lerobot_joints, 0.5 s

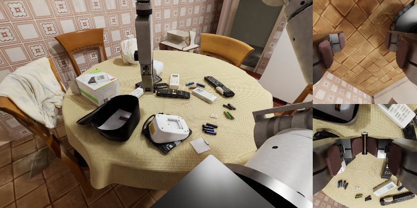R joints 44 73 131 53 -41 94 -32, 473 -330 103, 1 -3 -100, 76 -65 3, 17. L joints -149 -74 112 -107 -69 149 -22, 439 433 -68, -8 -3 -100, -67 -74 7, 102. Torso joints 24. Base. Head -38 39. Camera 44 -36 451, 62 -48 -63, -61 -79 0
{"right_j1.pos": 43.6, "right_j2.pos": 73.1, "right_j3.pos": 131.3, "right_j4.pos": 53.0, "right_j5.pos": -40.9, "right_j6.pos": 94.1, "right_j7.pos": -32.0, "right_grip.pos": 17, "left_j1.pos": -148.5, "left_j2.pos": -74.0, "left_j3.pos": 112.4, "left_j4.pos": -106.7, "left_j5.pos": -69.1, "left_j6.pos": 148.8, "left_j7.pos": -21.8, "left_grip.pos": 100, "t1.pos": 24.1, "forward.pos": 0.0, "left.pos": 0.0, "turn_left.pos": 0.0, "pan.pos": -37.6, "tilt.pos": 38.7}

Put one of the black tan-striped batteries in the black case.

{"right_j1.pos": 42.8, "right_j2.pos": 76.7, "right_j3.pos": 131.5, "right_j4.pos": 49.2, "right_j5.pos": -39.1, "right_j6.pos": 95.7, "right_j7.pos": -28.0, "right_grip.pos": 17, "left_j1.pos": -148.5, "left_j2.pos": -74.0, "left_j3.pos": 112.4, "left_j4.pos": -106.7, "left_j5.pos": -69.1, "left_j6.pos": 148.8, "left_j7.pos": -21.8, "left_grip.pos": 100, "t1.pos": 24.1, "forward.pos": 0.0, "left.pos": 0.0, "turn_left.pos": 0.0, "pan.pos": -37.5, "tilt.pos": 38.7}
